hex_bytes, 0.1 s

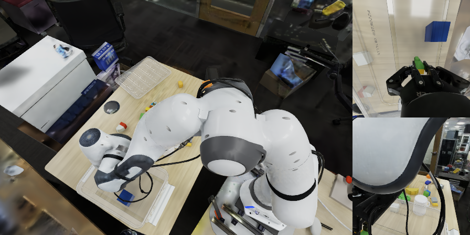R -282 880 213, -3 99 -10, -48 -10 -87, 32. Camera 939, 0 86 51, 100 0 0

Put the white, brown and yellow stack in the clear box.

80B7FC82F8038077F9FFF
